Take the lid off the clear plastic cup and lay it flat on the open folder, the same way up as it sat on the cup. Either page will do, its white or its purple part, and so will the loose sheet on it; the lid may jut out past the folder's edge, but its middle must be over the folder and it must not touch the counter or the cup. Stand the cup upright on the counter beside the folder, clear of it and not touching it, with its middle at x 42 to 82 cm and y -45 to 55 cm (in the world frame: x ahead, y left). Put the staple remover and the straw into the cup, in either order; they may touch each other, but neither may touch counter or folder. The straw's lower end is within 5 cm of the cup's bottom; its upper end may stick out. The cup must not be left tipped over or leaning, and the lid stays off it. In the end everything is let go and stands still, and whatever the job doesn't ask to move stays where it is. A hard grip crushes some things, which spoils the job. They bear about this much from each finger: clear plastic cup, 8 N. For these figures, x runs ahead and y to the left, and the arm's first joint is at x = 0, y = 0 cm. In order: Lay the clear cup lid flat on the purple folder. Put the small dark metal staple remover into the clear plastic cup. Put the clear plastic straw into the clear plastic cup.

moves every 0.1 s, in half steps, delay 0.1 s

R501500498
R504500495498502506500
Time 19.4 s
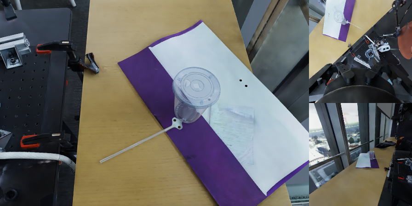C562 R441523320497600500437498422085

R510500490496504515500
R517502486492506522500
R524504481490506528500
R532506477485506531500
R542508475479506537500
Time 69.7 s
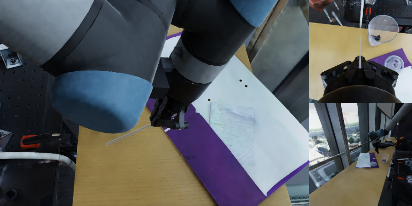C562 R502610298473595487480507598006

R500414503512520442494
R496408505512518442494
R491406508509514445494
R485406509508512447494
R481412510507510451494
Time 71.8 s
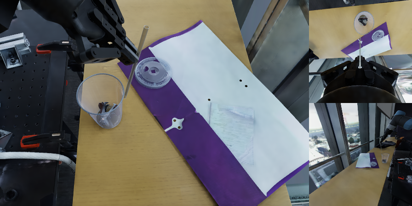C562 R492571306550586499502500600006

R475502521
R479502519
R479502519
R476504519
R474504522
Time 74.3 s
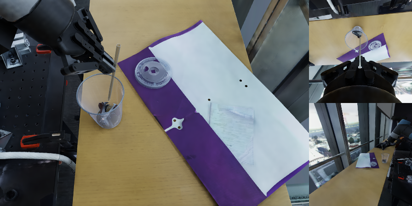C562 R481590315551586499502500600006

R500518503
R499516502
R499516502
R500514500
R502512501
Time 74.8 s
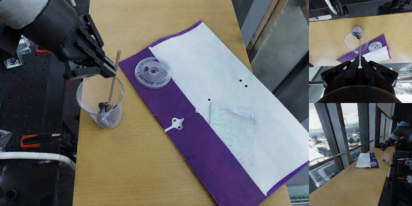C562 R481593315551586499502500600006

R500510500
R500510500
R500510500
R500510503
R500508503
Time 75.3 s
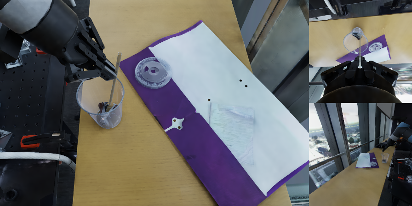C562 R481595315550586499502500600006

R500508500
R500508500
R500508500
R499508502
R499508502
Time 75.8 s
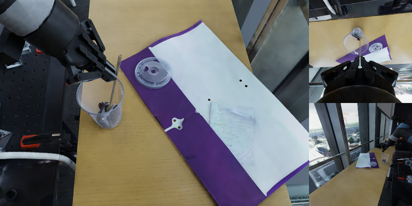C562 R481596315551586499502500600006

R499510502
R502510501
R502508501
R500506500
R499506502
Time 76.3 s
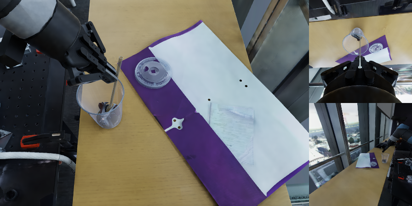C562 R481598315551586499502500600006

R499506502
R499504502
hold
hold
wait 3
R500502500499500502514
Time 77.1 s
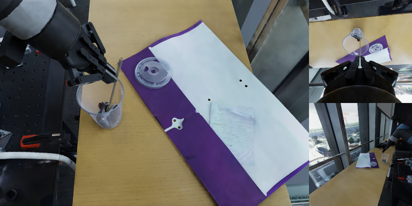C562 R481598315550586499502500600006

R500502500500500500513
R502500501500500500513
hold
hold
hold
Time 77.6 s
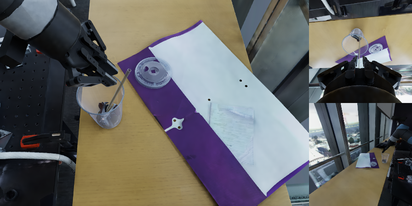C562 R481598315550587499502500600019

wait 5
R496488499
R488478498
R483470499
R482472500
R482472500
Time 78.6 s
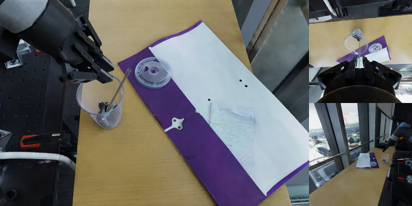C562 R479594315550586499502500600019

R482474500
R482474500
R482474500
R482472500
R482472500
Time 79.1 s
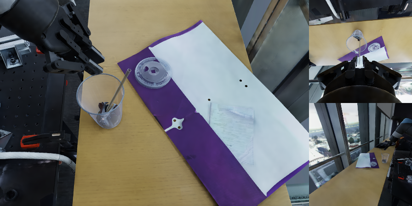C562 R475588315550586499502500600019

R486484501
R492494501
R497504500
hold
hold
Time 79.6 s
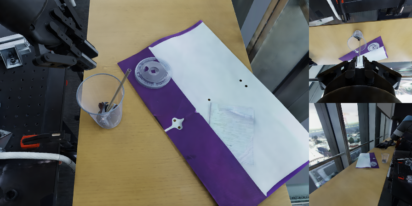C562 R473585315550586499502500600019

hold
hold
hold
hold
hold
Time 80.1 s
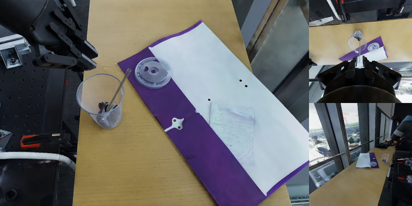C562 R473585315550586499502500600019

hold
hold
hold
hold
hold
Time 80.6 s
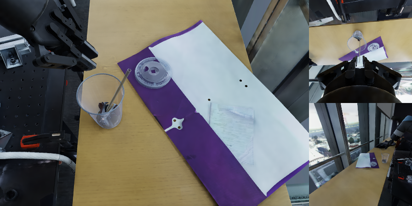C562 R473585315550586499502500600019

done
